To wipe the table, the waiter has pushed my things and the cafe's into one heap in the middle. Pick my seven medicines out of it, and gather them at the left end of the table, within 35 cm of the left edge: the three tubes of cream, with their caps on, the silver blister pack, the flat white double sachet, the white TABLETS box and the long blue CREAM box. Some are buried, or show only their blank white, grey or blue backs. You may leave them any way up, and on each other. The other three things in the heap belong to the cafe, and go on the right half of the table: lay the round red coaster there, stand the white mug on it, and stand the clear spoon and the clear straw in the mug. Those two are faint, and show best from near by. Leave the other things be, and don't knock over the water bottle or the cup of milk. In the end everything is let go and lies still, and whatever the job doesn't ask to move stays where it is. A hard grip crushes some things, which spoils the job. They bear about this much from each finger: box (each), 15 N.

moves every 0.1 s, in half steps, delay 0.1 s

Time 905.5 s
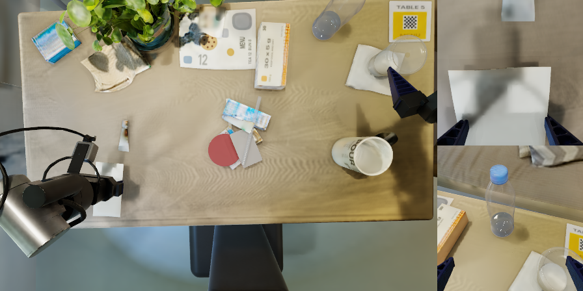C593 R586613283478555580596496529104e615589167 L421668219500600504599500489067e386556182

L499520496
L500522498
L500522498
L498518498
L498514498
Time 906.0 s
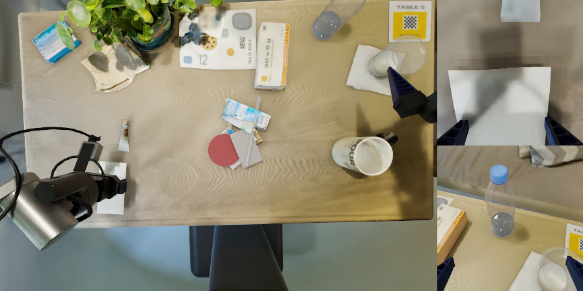C593 R586613283478555580596496529104e615589167 L421673219500600504599500489067e387560182

L498514498
L498514498
L499514496
L501510496498500500517
L500504498498500500517
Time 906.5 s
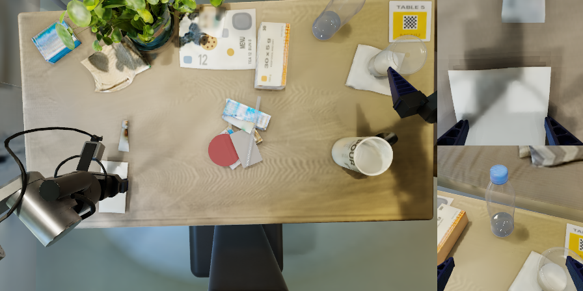C593 R586613283478555580596496529104e615589167 L420676219500600504599500489068e387563182

L500502500500502500514
hold
hold
hold
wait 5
R478512483494504499460 L498470498
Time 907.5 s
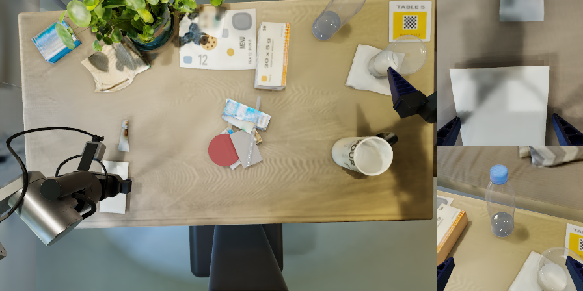C593 R586613283478555580596496529104e615589167 L421676219501600504599500488083e387562182

R456524466488508496460 L498440498
R455516474490504497460 L499452504
R457514476490504499460 L503460504
R452522468488508498468 L502452500
R439526460486506498484 L499446504
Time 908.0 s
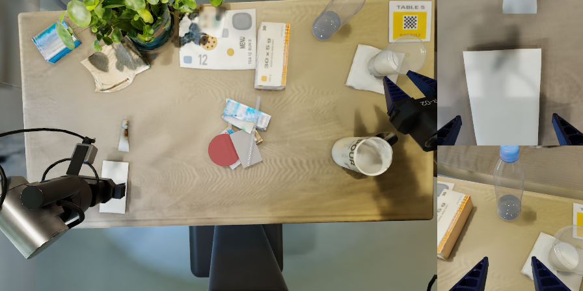C593 R578618276486564576598496522035e612592169 L420665218500600503599500488083e385555181

R461514477492502499500 L501468504
R460514479492504499500 L501488504
R454524468488510498500 L502496502
R436526462486506498500
R463514477492502499500
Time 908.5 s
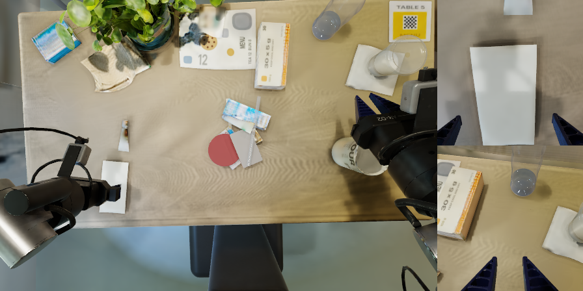C593 R566624267492572569599496515025e606598174 L420660218501600503599500488083e385550181

R460512479492504501500
R454522468488510498500
R439526460486506500500e467514538
R463516477492502501500e491500525
R464514479492504499500
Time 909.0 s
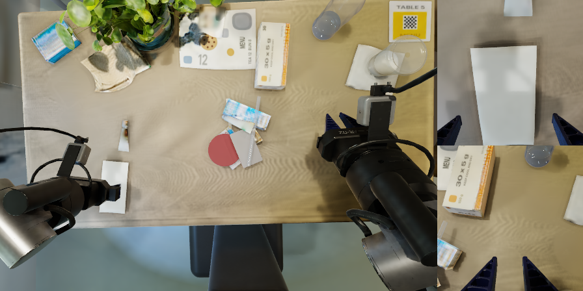C593 R555630260497579562600498509025e598602182 L420660219501600504599500488083e385550181

R456522468488510498500
R441528460484508500500
R465518477490504501500e508480545
R474514481492502497500e529450570
R456524466488508500500
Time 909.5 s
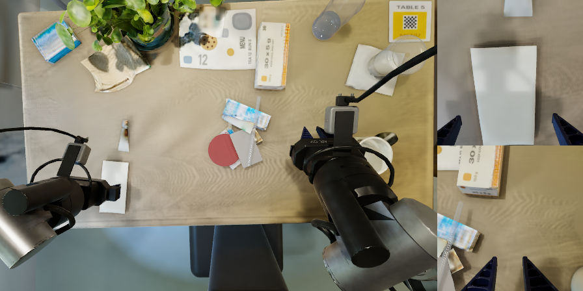C593 R545635252500585553600499501025e595600192 L420660219501600504599500488083e385550181

R452526466488506496500
R470516480492502497500e494454566
R474516483492502497500e482470548
R459524471488508500500
R447528461486508500500
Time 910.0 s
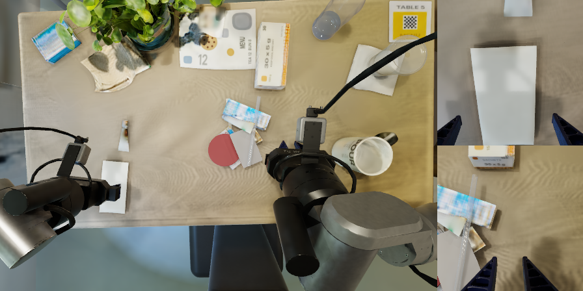C593 R535641244503590544600499494025e594588210 L420660219501600504599500488083e385550181

R471516478492506499500e473478537
R470514480492504501500
R461522473488508502500
R458524468488508502500
R469518474490506501500e469486524
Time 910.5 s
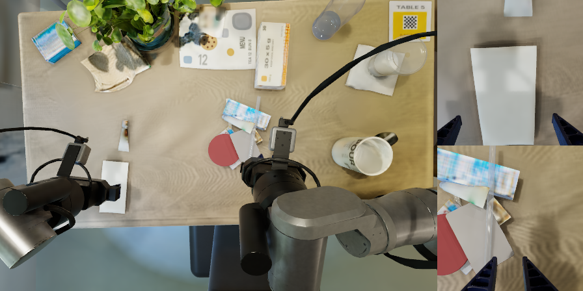C593 R524646237504594534599500488025e584588216 L420660219501600504599500488083e385550181

R475514479492504499500e476476529
R481510491496502499500
R481510488496502501500
R485508490496504501500e488480519
R487508490e489472525
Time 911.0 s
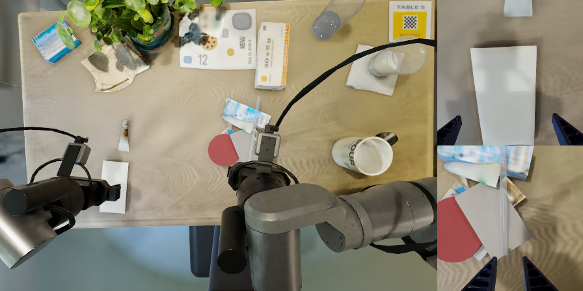C593 R518649232504596528599500483025e578586220 L420660219501600504599500488083e385550181

R494504499
R493506493498502500500
R491506493e490476519
R491506493496502501500e491466525
hold
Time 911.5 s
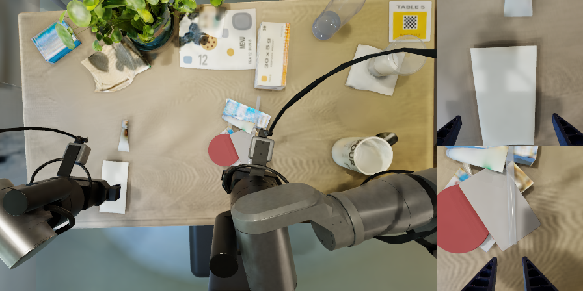C593 R515651229504597526598501482025e576582224 L420660219501600504599500488083e385550181

hold
Re497490506
Re497490506
hold
hold
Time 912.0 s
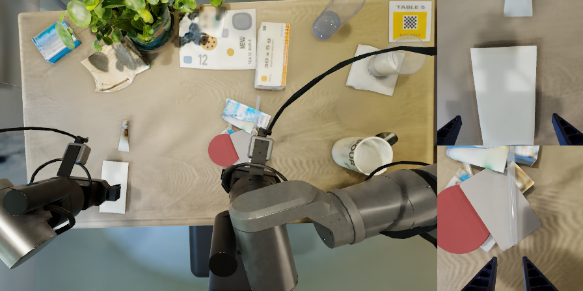C593 R515651229504597525598501482025e576578226 L420660219501600504599500488083e385550181

hold
R504512513503496508500
R509526525504494517500
R517536526503494521500
R513538526503492523500
R510538513500494512500
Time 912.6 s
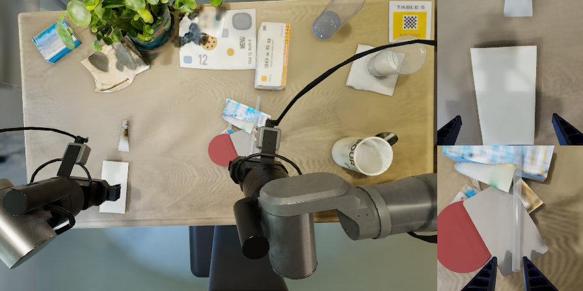C593 R516656236490595529598514487025e586578223 L420660219501600504599500488083e385550181

R506538503499498504500
R500530498
R501522496
R498510498500500502494
R499504496500500502494
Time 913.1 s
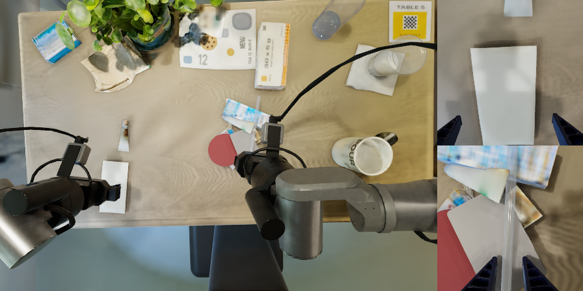C593 R518663237486595529598518488024e591580220 L420660219501600504599500488083e385550181

R501502496498500500488
R499500496498500500489
R498500498500500500491
R496500499500500500494
R496500498500500500495
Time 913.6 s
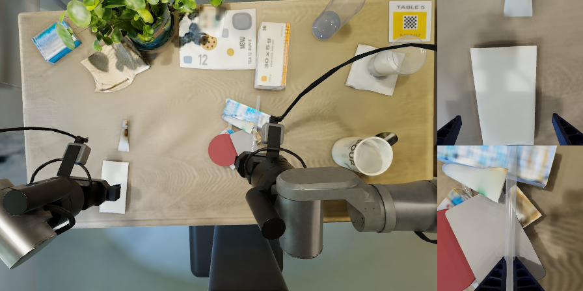C593 R518664237486595529598518488008e591580219 L420660219501600504599500488083e385550181

R500500498500500500495
R500500500500500500495
R500490500500500500504
R500482500
R500466502
R499456504
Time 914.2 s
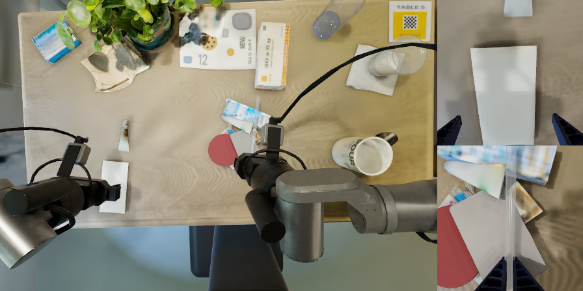C593 R518661236486595528598518488008e591579220 L420660219501600504599500488083e385550181

R497448506
R498446504
R498466504
R499488504
hold
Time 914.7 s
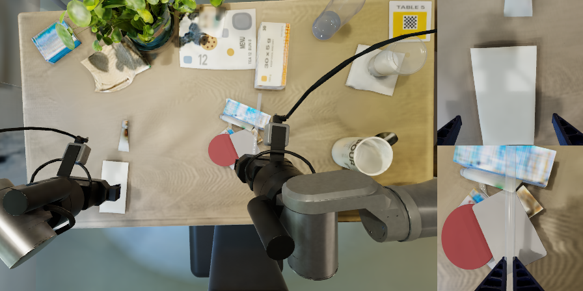C593 R517651237486595528598518488008e592575222 L420660219501600504599500488083e385550181

hold
hold
hold
hold
hold
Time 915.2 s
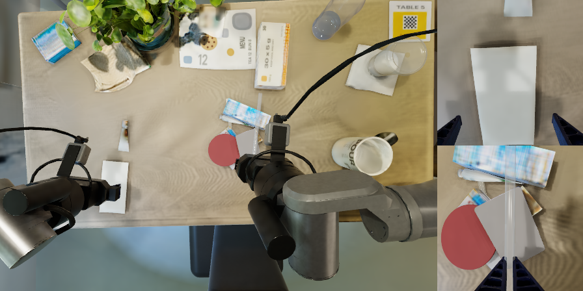C593 R518651237486595529598518488008e592574222 L420660219501600504599500488083e385550181

hold
hold
hold
hold
hold
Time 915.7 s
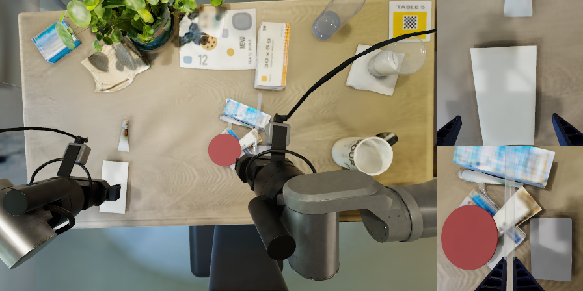C593 R518651237486595529598518488008e592574222 L420660219501600504599500488083e385550181

hold
R519472494490500501500
R539446491480502499500
R550420500478504501500
R557410495475502503500
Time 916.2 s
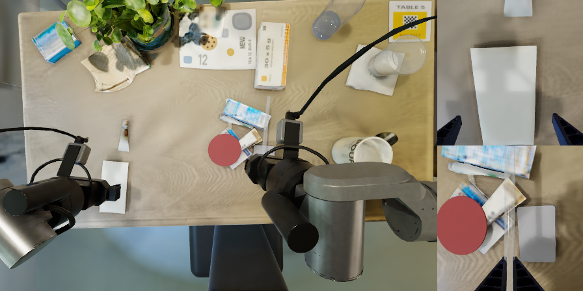C593 R524644234487598517598516485008e597568222 L420660219501600504599500488083e385550181

R561406500475502503500
R561408498472504500500
R569414499470504500500e537456477
R573420499469504502500e536462474
R575434494466506502500
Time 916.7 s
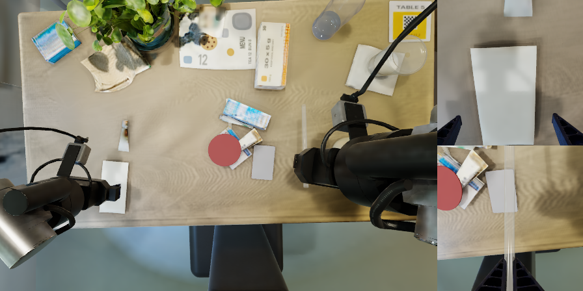C593 R541621231486598489597512481008e609552218 L420660219501600504599500488083e385550181

R577442494466504502500
R571456495467504502500
R565468496469504502500
R547480496478502501500e502474498
R551488494478502501500e502474500
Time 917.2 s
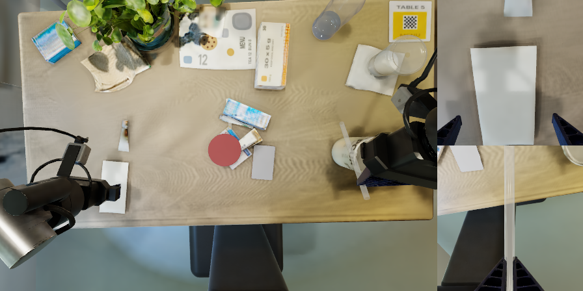C593 R559608227484590460597507477008e614547214 L420660219501600504599500488083e385550181

R564488492472500500500
R551492494476504499500
R539494495480502501500
R543496491477500503500e486460512
R547496496480502499500
